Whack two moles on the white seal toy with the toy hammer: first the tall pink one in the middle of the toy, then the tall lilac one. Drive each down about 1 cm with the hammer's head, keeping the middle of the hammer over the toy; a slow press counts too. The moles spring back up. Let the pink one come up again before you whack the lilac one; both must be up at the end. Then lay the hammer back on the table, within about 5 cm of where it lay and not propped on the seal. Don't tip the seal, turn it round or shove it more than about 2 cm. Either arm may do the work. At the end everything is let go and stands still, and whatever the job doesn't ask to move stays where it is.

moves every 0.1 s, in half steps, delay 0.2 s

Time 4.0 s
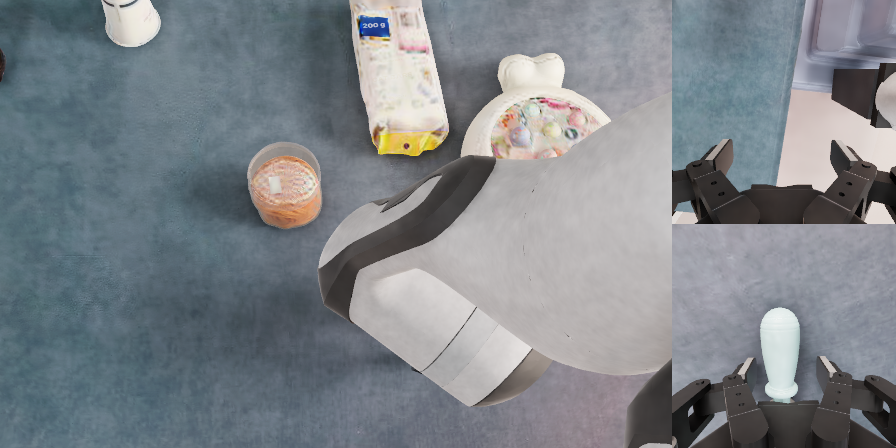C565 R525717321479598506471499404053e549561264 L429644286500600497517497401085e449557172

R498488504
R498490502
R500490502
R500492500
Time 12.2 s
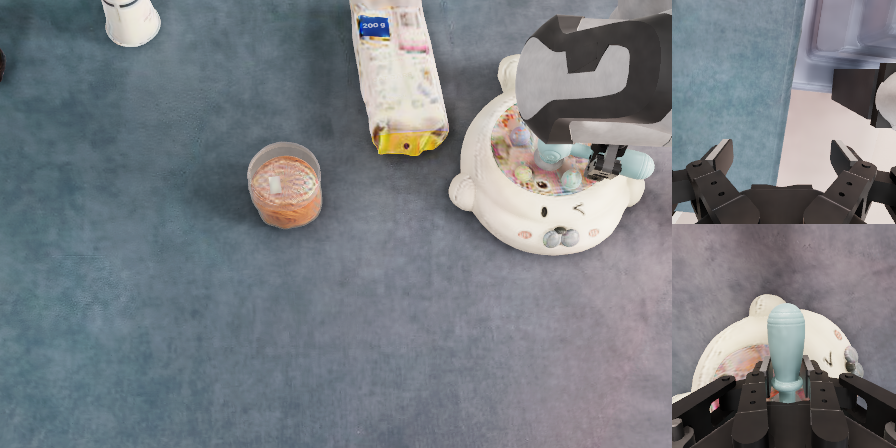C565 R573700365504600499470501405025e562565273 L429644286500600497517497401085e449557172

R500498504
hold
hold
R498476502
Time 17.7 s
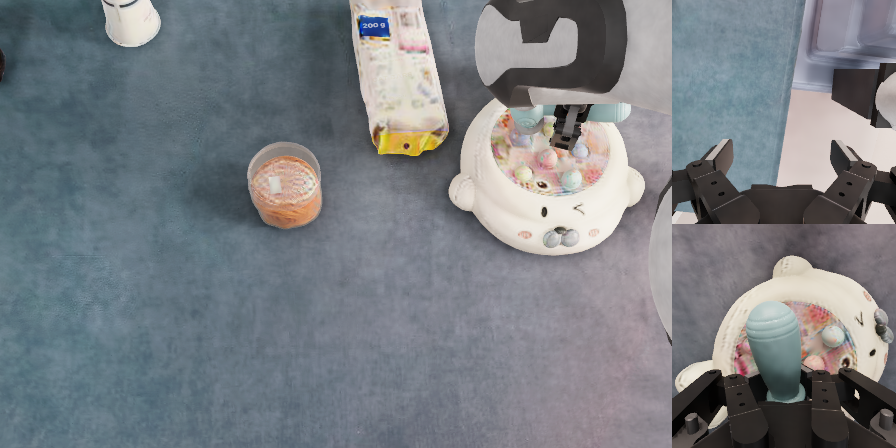C565 R564699376505600499470501405000e559570278 L429644286500600497517497401085e449557172

R430438379496500500500
R420460354492500501500
R414476344490500501500
R416486342488500503500
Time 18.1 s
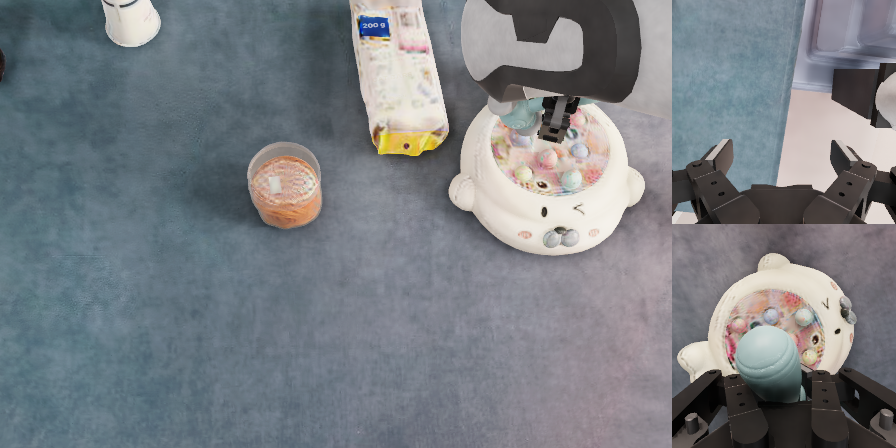C565 R557689369506600499470501405000e558563270 L429644286500600497517497401085e449557172

R418492346488500503500
R420498348488500503500
R420504352488500501500
R421518356488502501500
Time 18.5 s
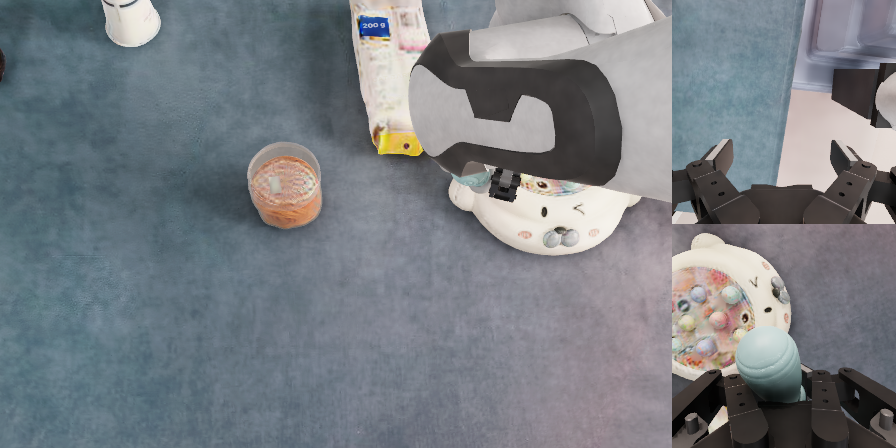C565 R543688350505600494469496405000e557557259 L429644286500600497517497401085e449557172

R423528359490502503500
R434556375490502503500
R445580394492502505500
R463598423496502506500
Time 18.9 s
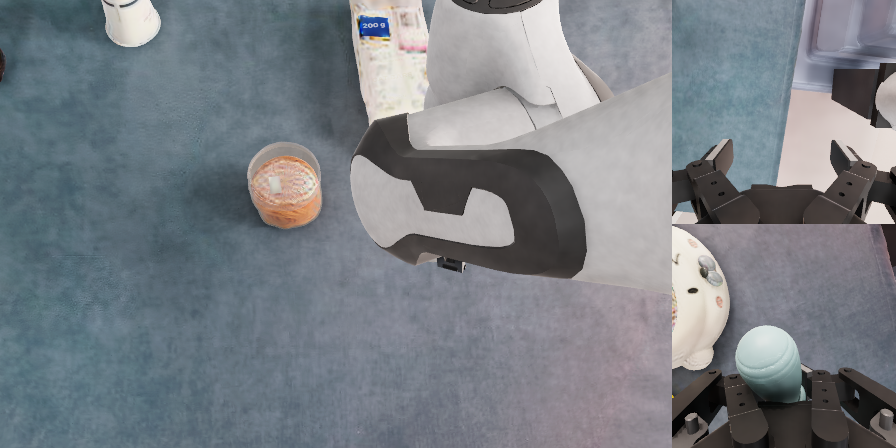C565 R530692332506599488469490405000e556555253 L429644286500600497517497401085e449557172

R477610448496504506500
R488608471498504504500
R493600484496504504500
R493578489496504504500
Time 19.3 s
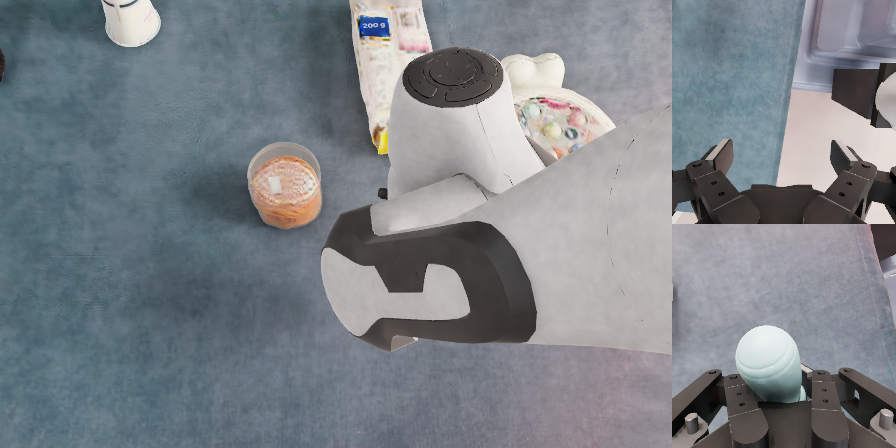C565 R525703322505599487470489405000e553557255 L429644286500600497517497401085e449557172

R493558491498504506500
R490534497498504506500
R490516499498502506500
R490508497
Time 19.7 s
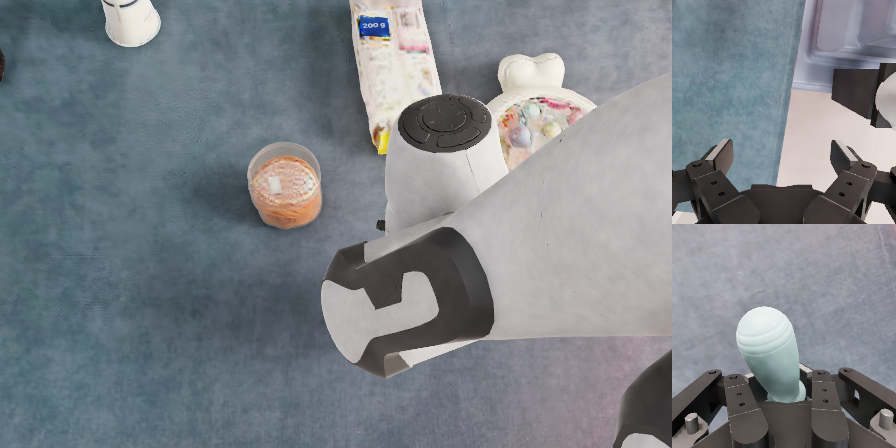C565 R525715320506599486469488406000e549561263 L429644286500600497517497401085e449557172

R492504497
R492506495
R494506494
R496506496
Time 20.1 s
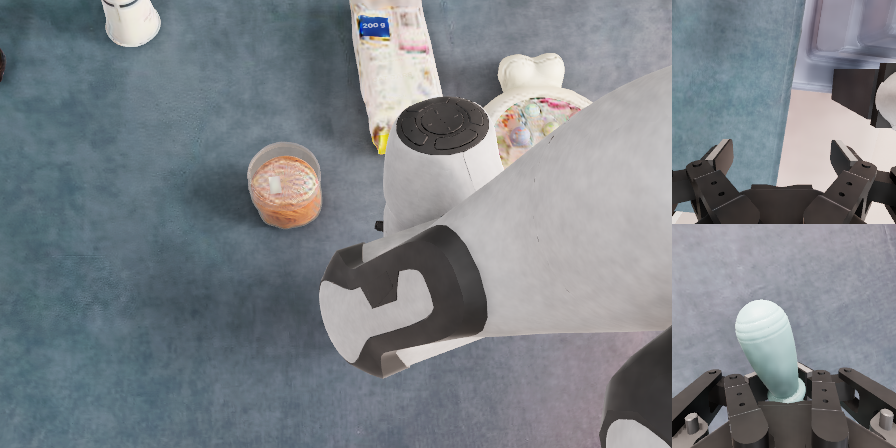C565 R525716321505599486469489406000e548562264 L429644286500600497517497401085e449557172

R498506496
R502504498
hold
hold
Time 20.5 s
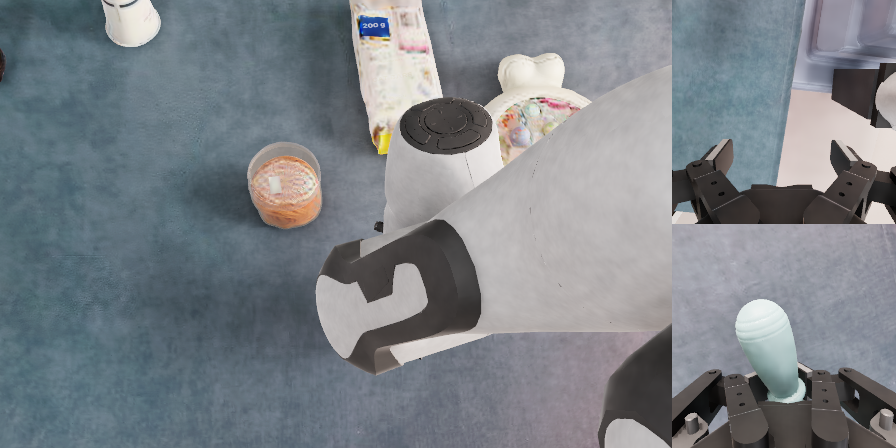C565 R524716320503599485468487406000e548562264 L429644286500600497517497401085e449557172

hold
hold
hold
R498500502504492498540
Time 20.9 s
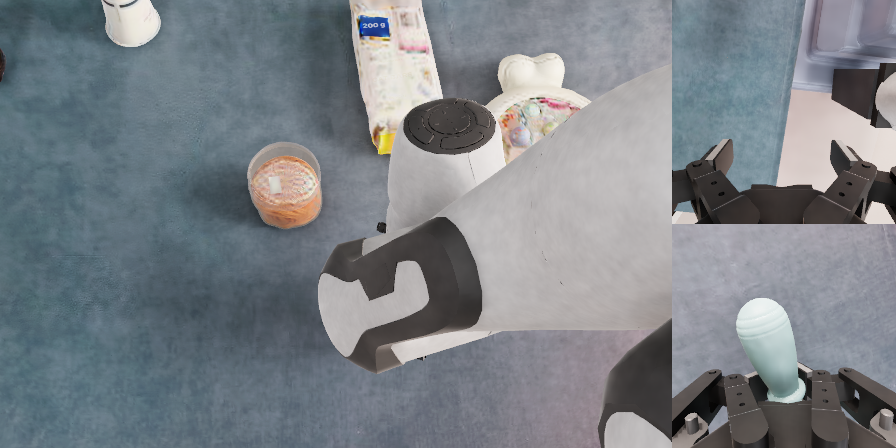C565 R524716320503599485469486406000e548562265 L429644286500600497517497401085e449557172

R500498502508482499540
R500498500512472497540
R504498498516466497540
R503488492520464505540
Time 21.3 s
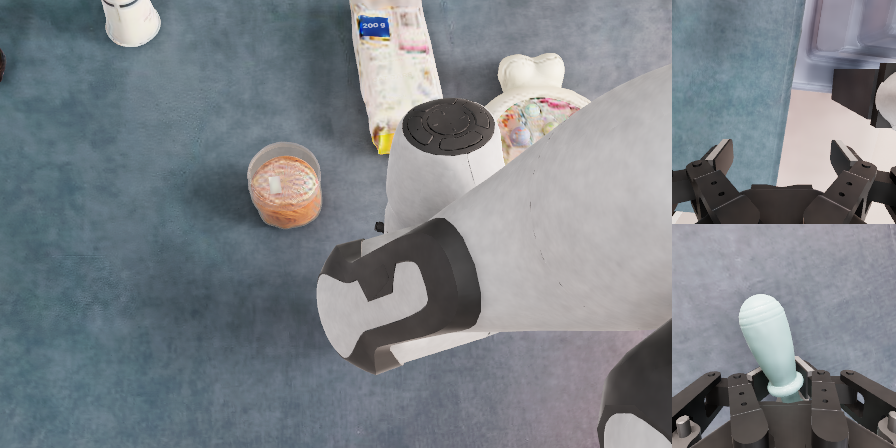C565 R523716321503599487472488405019e548562265 L429644286500600497517497401085e449557172

R505478490523462514539
R497464490518472525527
R489450487512484535515
R487450489508494533500
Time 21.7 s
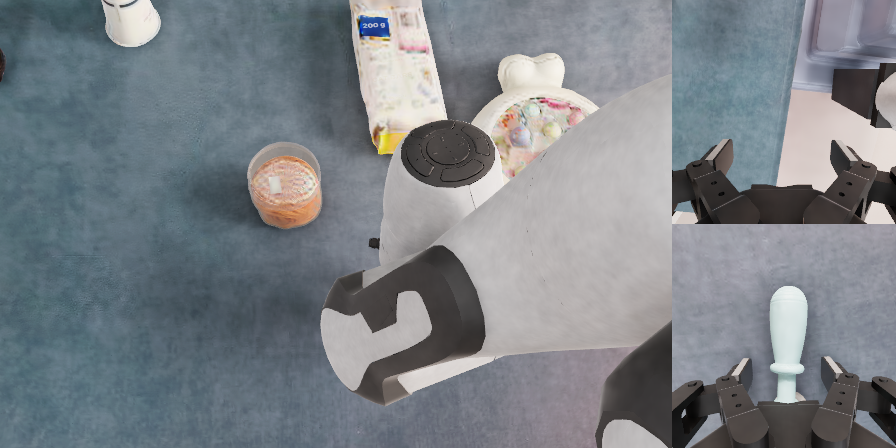C565 R522717323499600496489496401067e549562265 L429644286500600497517497401085e449557172

R490456493506496524500
R493468491505498516500
R491480487505498514500
R493486485503498510500
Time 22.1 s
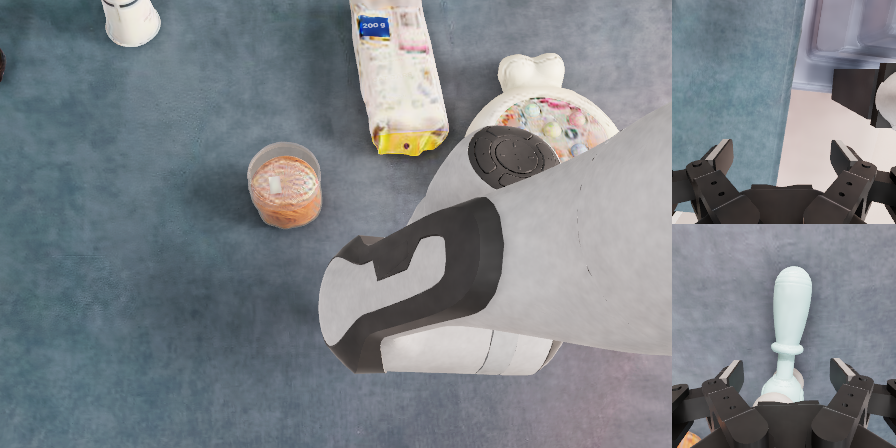C565 R518713323482598499494498400076e555560264 L429644286500600497517497401085e449557172

R501488486504498506500
R507492486
R509494489
R509494489
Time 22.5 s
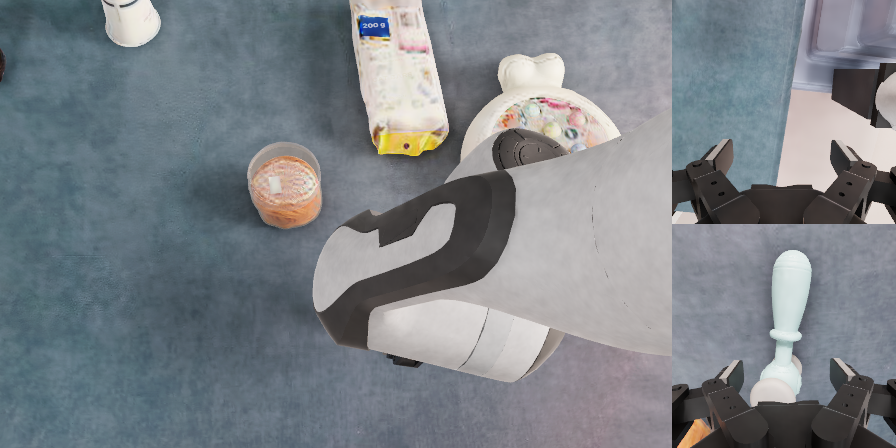C565 R516711323475597501494499400076e557560264 L429644286500600497517497401085e449557172

R509494489
R509494489
R507492490
R504490494
